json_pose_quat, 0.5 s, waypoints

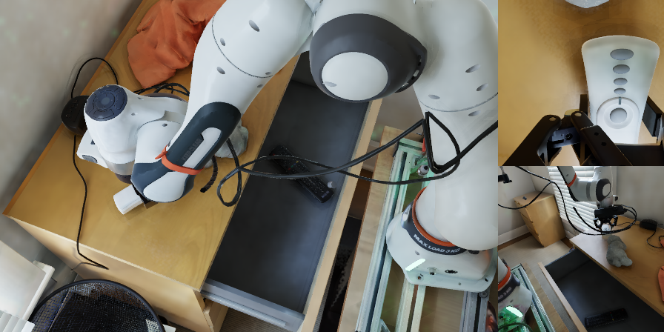R 591 89 30, 2 -1 -100, -76 65 -2, 55. Camera 226 430 1001, 15 -44 -89, -94 -33 0
{"arm": {"position": [0.591, 0.089, 0.030], "rotation": [0.006, -0.419, 0.908, -0.006], "gripper": 0.055}}

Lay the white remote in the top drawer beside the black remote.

{"arm": {"position": [0.503, 0.096, 0.088], "rotation": [-0.003, -0.495, 0.869, -0.001], "gripper": 0.015}}
